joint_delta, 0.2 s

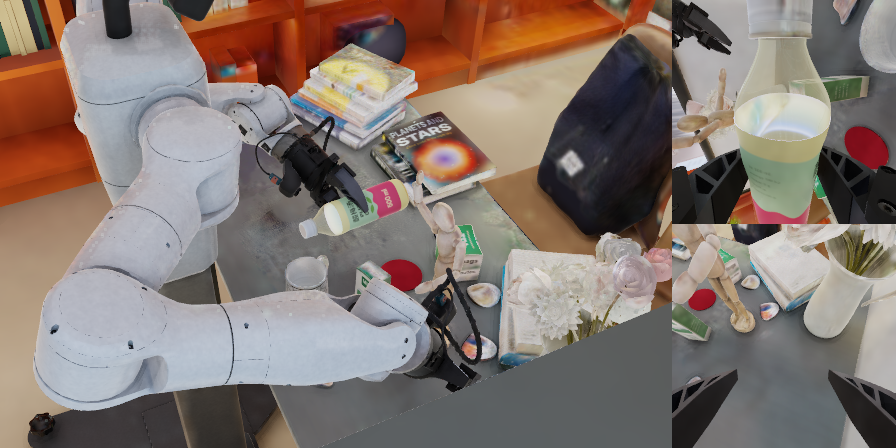R joints -9 40 -14 -126 57 31 27, 256 -414 207, 53 21 -82, 38 -92 1, 89. L joints 103 -59 -63 -127 71 -29 -32, 303 -60 191, 38 -83 -41, -8 42 -91, 58. Camera -137 -935 1090, 30 66 -69, 91 -41 0

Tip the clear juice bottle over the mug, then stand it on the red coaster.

R500500500500500500500499 L500500499500499500500459
